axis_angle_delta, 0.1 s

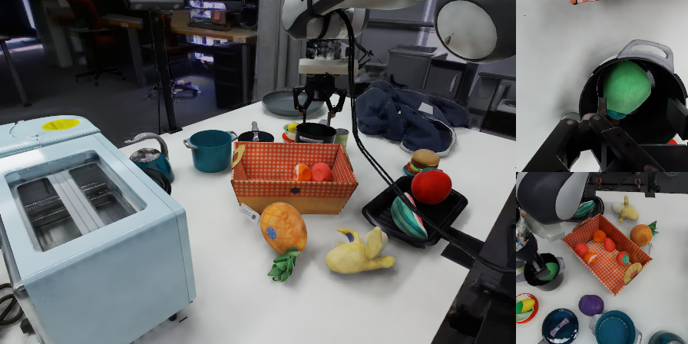R 693 -266 111, -5 7 -100, 81 59 0, 62. Camera 242 447 454, 59 -62 -52, -73 -69 0

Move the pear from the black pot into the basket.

position: 0.1 -0.2 -1.7; rotation: -0.18 -0.98 -0.08 0.2
